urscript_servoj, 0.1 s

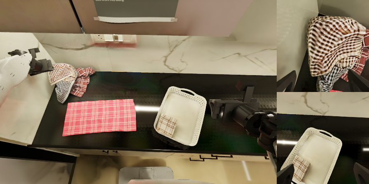R joints 25 -38 -2 149 -77 -55 -60, 380 -256 403, 74 0 -67, 1 -100 1, 89. L joints 43 58 -52 -59 85 48 -14, 694 618 217, 42 11 -90, 26 -97 0, 75. Torso joints -64. Base. Head 0 60. Camera 163 61 867, 50 0 -87, -1 -100 -1
servoj([0.4442, -0.6586, -0.0415, 2.6081, -1.3452, -0.9518, -1.0404]) # right
rq_move(2) # right
servoj([0.7487, 1.0155, -0.9060, -1.0247, 1.4878, 0.8411, -0.2418]) # left
rq_move(41) # left
set_torso([-0.064])
set_base([0.000, 0.000, 0.0000])
set_head([0.0000, 1.0538])

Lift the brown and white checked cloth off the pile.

servoj([0.7645, 1.0187, -0.9418, -1.0186, 1.4981, 0.8368, -0.2367]) # left
set_base([0.000, 0.000, -0.0007])
